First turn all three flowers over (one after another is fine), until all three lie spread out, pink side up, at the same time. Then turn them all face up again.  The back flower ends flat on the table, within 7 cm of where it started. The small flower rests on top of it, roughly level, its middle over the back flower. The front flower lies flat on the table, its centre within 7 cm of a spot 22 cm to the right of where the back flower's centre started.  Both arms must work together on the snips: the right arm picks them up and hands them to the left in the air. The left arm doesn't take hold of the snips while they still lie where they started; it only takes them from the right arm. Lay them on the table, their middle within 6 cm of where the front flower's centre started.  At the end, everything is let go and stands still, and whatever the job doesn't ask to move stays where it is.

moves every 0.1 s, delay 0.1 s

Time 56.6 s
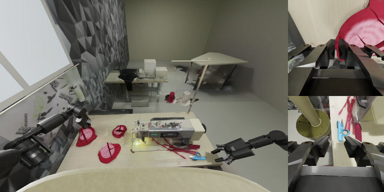C538 R621689317443582503505500600039e664603247 L367698389488595528494527404009e368603296 E500537

L502508533510500502500
L502504521506500501500
L501501510
L501500503
hold
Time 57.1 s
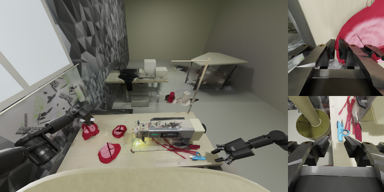C538 R621689317443582503505500600039e664603247 L367702401485591540493539408009e374604299 E500537

hold
hold
L503499503505500501500
L506500504510500501500
L510505504518501503500
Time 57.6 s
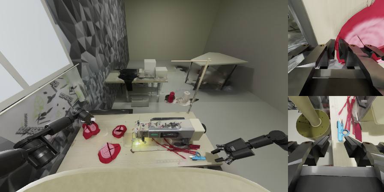C538 R621689317443582503505500600039e664603247 L369701403485588545493544411009e373607295 E500537

L513504507525501505500
L511506502519501504500
L508503502513502504500
L504502501506501502500
L502502499
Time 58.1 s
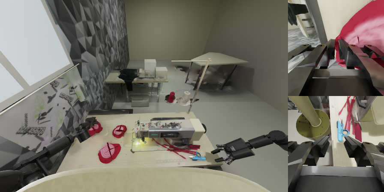C538 R621689317443582503505500600039e664603247 L372701406480568571490570430009e372622279 E500537

hold
hold
hold
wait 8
L500501499500500500514
L500501499500500500508
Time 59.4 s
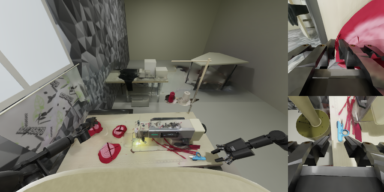C538 R621689317443582503505500600039e664603247 L373701406480567571489571430010e372622279 E500537

L500501499500500500505
hold
hold
hold
L501495499
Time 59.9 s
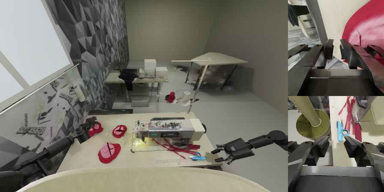C538 R621689317443582503505500600039e664603247 L373701406480567572488571431016e372622279 E500537

L500489500
L499488494497500499500
L499488488494501498500
L497489473488503496500
L496491460483505494500
